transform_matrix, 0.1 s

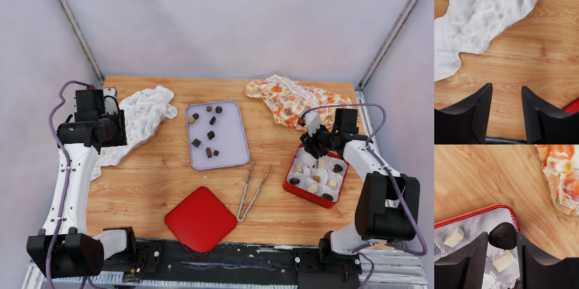R 368 -280 98, 55 41 -73, 74 -64 20, 33. L 288 335 239, 63 7 -77, 12 -99 0, 32. Camera -168 14 976, 51 3 -86, 4 -100 -1
right matrix: 0.381 0.741 0.552 0.368 0.649 -0.640 0.412 -0.280 0.659 0.201 -0.725 0.098; gripper: 0.033
left matrix: 0.767 0.116 0.631 0.288 0.089 -0.993 0.074 0.335 0.636 0.000 -0.772 0.239; gripper: 0.032

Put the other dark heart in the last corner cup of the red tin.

right matrix: 0.352 0.754 0.555 0.367 0.646 -0.625 0.439 -0.278 0.677 0.204 -0.707 0.089; gripper: 0.023
left matrix: 0.767 0.115 0.632 0.288 0.088 -0.993 0.074 0.335 0.636 -0.001 -0.772 0.240; gripper: 0.031
